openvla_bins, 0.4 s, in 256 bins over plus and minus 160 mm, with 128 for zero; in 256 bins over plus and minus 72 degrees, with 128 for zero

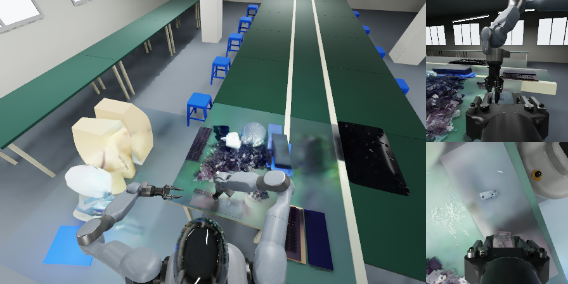R 27 405 1294, -12 60 79, -67 54 -51, 37. L -203 332 1160, 99 10 12, 0 77 -64, 43. Camera 1284, -2 -64 -77

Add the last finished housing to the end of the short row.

96 109 145 135 100 99 73 128 128 128 128 128 128 104
